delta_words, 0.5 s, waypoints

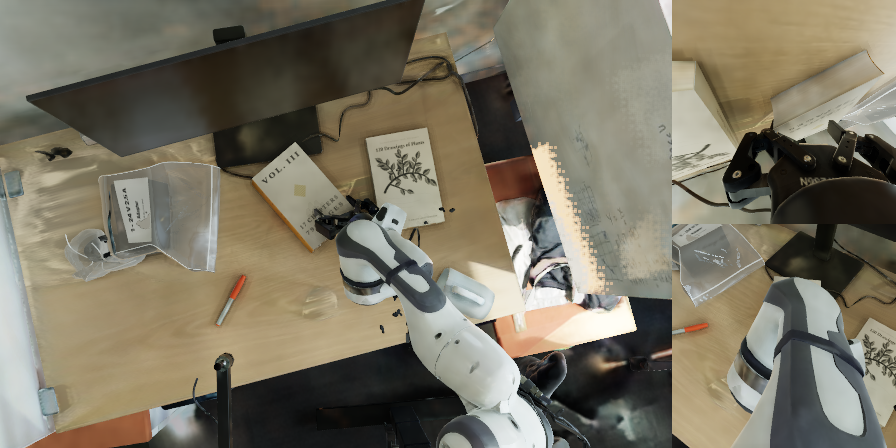R -22 1367 163, -54 67 50, -84 -38 -40, 88. Camera 1408, -1 100 9, 100 1 0

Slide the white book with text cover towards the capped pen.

R right 2 up 3 near 1 tipleft 1
